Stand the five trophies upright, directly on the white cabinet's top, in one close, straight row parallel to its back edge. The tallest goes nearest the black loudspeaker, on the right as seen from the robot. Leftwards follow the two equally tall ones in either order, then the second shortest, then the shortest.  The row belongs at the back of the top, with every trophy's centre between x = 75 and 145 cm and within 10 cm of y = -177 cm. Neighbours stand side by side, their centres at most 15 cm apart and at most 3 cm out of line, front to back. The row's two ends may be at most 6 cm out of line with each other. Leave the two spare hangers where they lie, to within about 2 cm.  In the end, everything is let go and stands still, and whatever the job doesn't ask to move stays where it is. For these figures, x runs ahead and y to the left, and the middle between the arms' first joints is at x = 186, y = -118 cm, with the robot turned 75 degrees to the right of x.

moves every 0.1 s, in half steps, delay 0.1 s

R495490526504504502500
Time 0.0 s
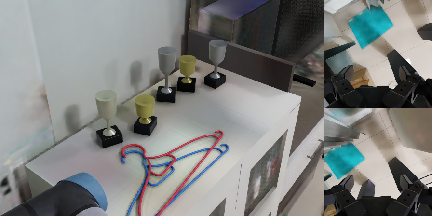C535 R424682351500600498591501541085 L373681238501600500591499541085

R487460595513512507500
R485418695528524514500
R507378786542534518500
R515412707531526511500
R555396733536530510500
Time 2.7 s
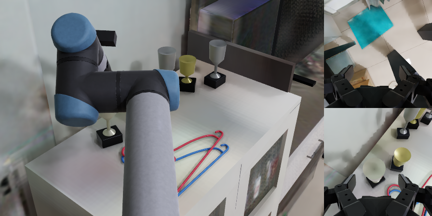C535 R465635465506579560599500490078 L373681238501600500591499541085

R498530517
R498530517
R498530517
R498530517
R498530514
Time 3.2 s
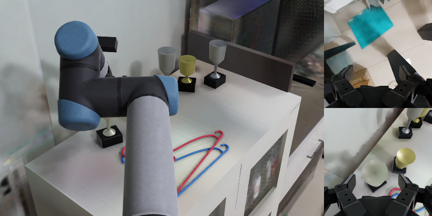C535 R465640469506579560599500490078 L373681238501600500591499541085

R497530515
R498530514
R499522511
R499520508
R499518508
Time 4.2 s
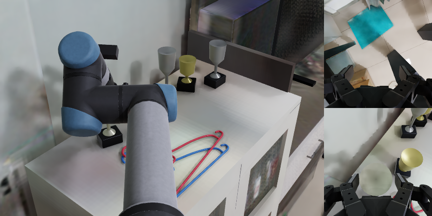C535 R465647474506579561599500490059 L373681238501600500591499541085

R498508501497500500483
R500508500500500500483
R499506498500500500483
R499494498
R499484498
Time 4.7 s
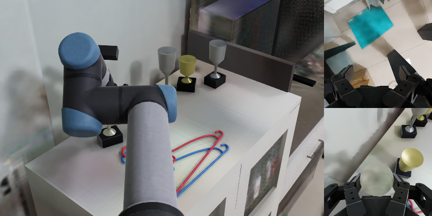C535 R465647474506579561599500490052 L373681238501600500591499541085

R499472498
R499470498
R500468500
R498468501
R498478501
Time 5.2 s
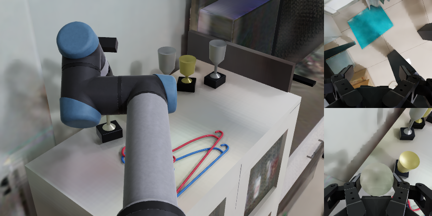C535 R465642474506580560599500490052 L373681238501600500591499541085

R497488500
hold
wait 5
R503496510500496500490
R505496519
R508498527500492500490
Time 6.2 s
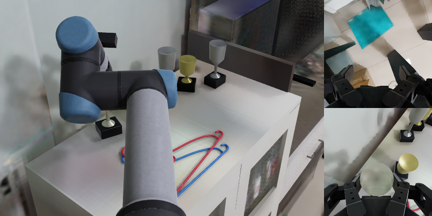C535 R465639475506580560600500491052 L373681238501600500591499541085

R508500527500494500490
R510502530500492500490
R510500530500494500490
R510502530500492500490
R510500530500494500490
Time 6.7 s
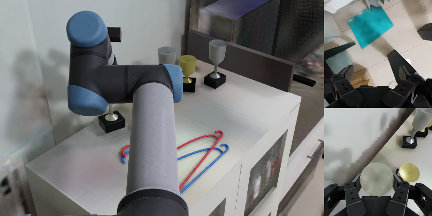C535 R466639481503580561600500496052 L373681238501600500591499541085

R510502530500494500490
R510502530500494500490
R510504530498492501490
R509506531498492501490
R509512528500494500490
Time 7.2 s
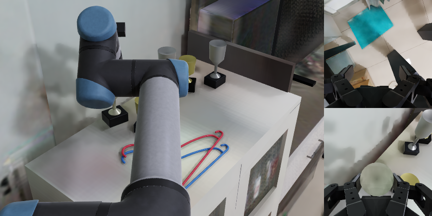C535 R468639487499580561600500502052 L373681238501600500591499541085

R508518524500494500490
R508524517
R506530511
R504534505
R504536502
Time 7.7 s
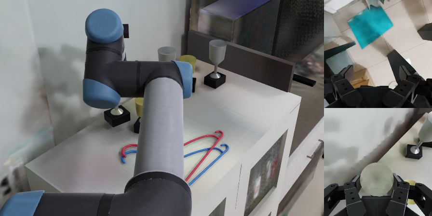C535 R468642491497579561600500505052 L373681238501600500591499541085

R504528502
R504520502
R504514502
R503514500
R503510500499500498518
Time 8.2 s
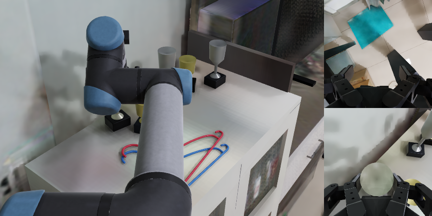C535 R469646491497579561600500505052 L373681238501600500591499541085

R503506500499500498518
R503500498498500501518
R502498496498500501511
R503490490
R501484489
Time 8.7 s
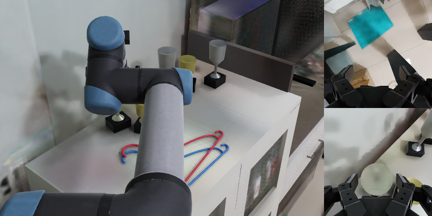C535 R469646491497580560600500505070 L373681238501600500591499541085

R502478486
R502478486
R502478486500500500508
R502478486500500500508
R503478488500500500508
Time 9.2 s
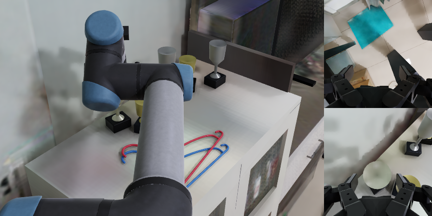C535 R469641488497580560600500505074 L373681238501600500591499541085

R502476486
R503484490
R504492495
hold
hold
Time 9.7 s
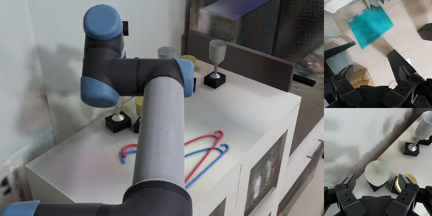C535 R469638486497580560600500505078 L373681238501600500591499541085

hold
R510498513
R533490550506504501500
R568480602510506503500
R609474649515508503500
R648476677518510504500
R682482688521512501500
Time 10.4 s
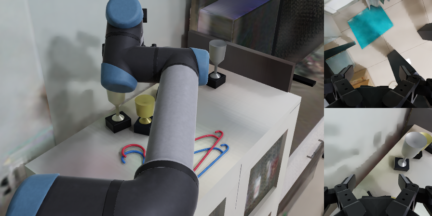C535 R483633505498575566600501502078 L373681238501600500591499541085

R705492683523512500500
R716504667523512497500
R713514640520510497500
R694520609518510497500
R657522577513506497500
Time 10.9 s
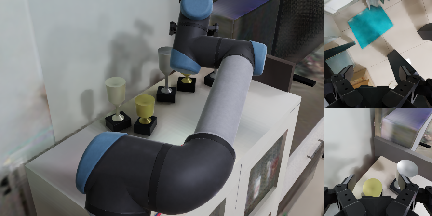C535 R529632542505562578600501493078 L373681238501600500591499541085

R602522545509504498500
R546514520
R512508506
R502506503
R502508503
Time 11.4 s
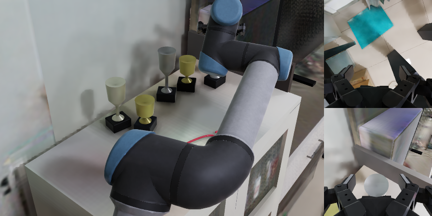C535 R545634549508558581600500490078 L373681238501600500591499541085

R501508504
R501506502
R501504502
hold
hold
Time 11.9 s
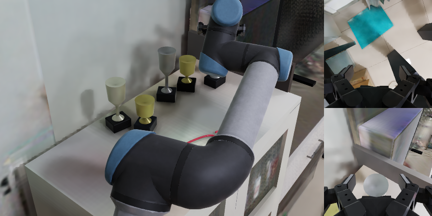C535 R546634550508558581600500490078 L373681238501600500591499541085

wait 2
R498512501
R500524503
R498532504
R498530504
R498530504
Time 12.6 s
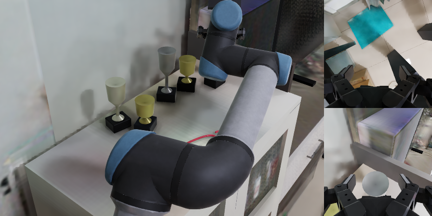C535 R546638550508558581600500490078 L373681238501600500591499541085

R498532504
R496534505
R496534505
R495524504
R497520502
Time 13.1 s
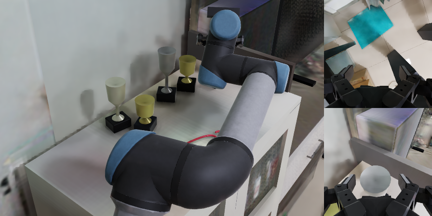C535 R546645551508558581600500490078 L373681238501600500591499541085

R495520504
R497520502500500500489
R497514502500500500489
R497510502500500500460
R497506502500500500467
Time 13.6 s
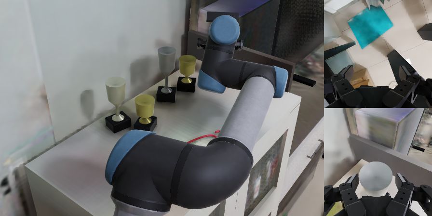C535 R546648552508558581600500490067 L373681238501600500591499541085

R497504502500500500468
R497504500500500500484
R497504500498500501485
R497504500498500501485
R497494500497500500485
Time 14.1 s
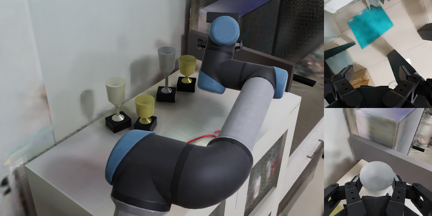C535 R546648552508558581600500490050 L373681238501600500591499541085

R498482501
R498472501
R498468501
R497468500
R498466501
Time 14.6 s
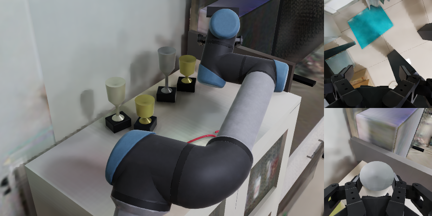C535 R546644552508559580600500490050 L373681238501600500591499541085

R498476501
R498488501
R497496500
R499496498
R499496498
R499496498
R499494498
R499494498
R500496500
R500496500
R500496500
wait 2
R494494489500496500490
R479486463497484500490
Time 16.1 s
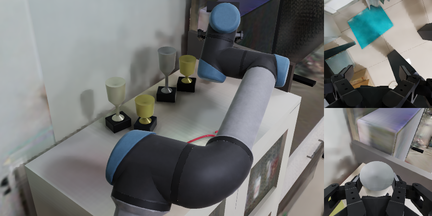C535 R545640552508559581600500490050 L373681238501600500591499541085

R459474426494470499490
R441464389493456498490
R426460363497448500490
R416462350501446502490
R417466355505452504490
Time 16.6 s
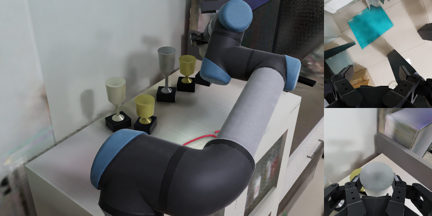C535 R533634531485561578598499520050 L373681238501600500591499541085

R429472378505462504490
R455484418504476502490
R482494463501490502490
R498502491
R503504500
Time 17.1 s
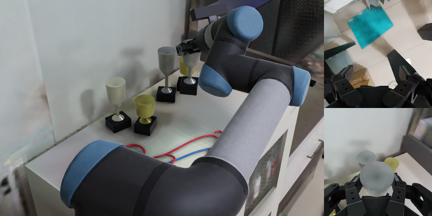C535 R520628511467558574591500541050 L373681238501600500591499541085

R503504500
R504504499
hold
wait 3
R428524505500486500490
R292568505500460500490
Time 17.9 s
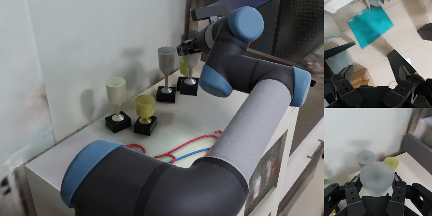C535 R520629510466558574591500541050 L373681238501600500591499541085

R236584498500450500490
R324556494500468500490
R446518496500490500490
hold
hold
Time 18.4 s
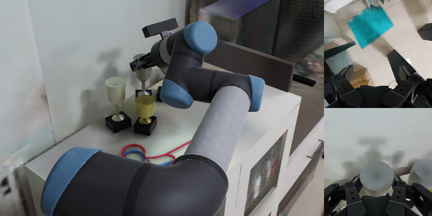C535 R486640510451558565580500560050 L373681238501600500591499541085

hold
hold
R498510501
R498518501
R498526501
R498526501
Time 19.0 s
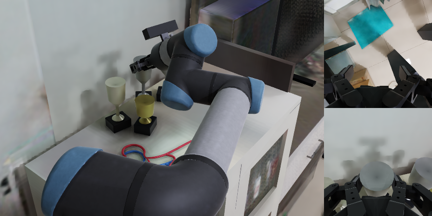C535 R486642510451558565580500561050 L373681238501600500591499541085

R498528501
R497528502
R497522502
R497516500
R497508500
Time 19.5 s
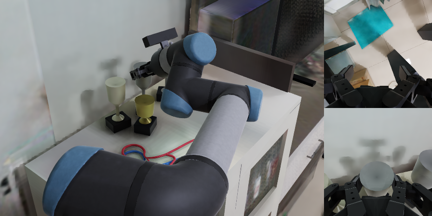C535 R486647510451558565580500561050 L373681238501600500591499541085

R497506500
R500500500500500500520
R500498500500500500520
R500494497500500500520
R502490496500500500512
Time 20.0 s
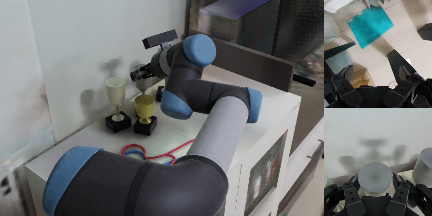C535 R486648510451558564580500561064 L373681238501600500591499541085

R504482492
R507476490
R510472487
R511472489
R511470489502500499508
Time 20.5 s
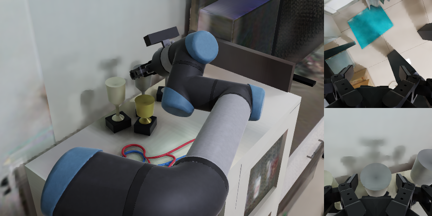C535 R487645509451559564580501561070 L373681238501600500591499541085

R509468488502500499508
R510468487502500499508
R510470487
R508478491
R504484495
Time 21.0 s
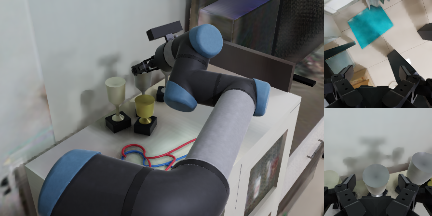C535 R489640506451559564580500561078 L373681238501600500591499541085

R502490499
R502492499
R502492499
R502492499
R500494500
hold
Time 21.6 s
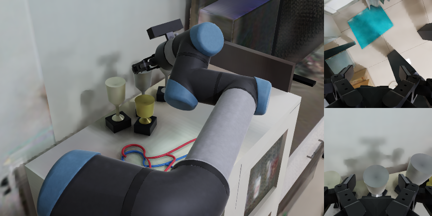C535 R489639506451559564580500561078 L373681238501600500591499541085

hold
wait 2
R505514474496500498500
R512548413487502490500
R515582355478500484500
R512580360479500483500
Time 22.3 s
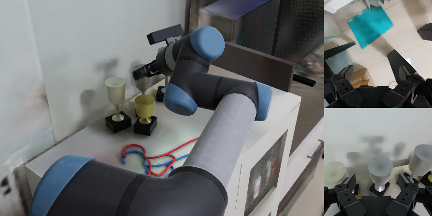C535 R490643497453563562580500560078 L373681238501600500591499541085

R506546425488498491500
R501516479
R500504500
R502504499
R503506500
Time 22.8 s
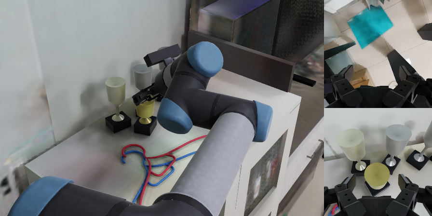C535 R491651483456570557579500561078 L373681238501600500591499541085

R501506502
R500504500
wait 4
R496512505
R493520508
R490528510
R489528511
R489530511
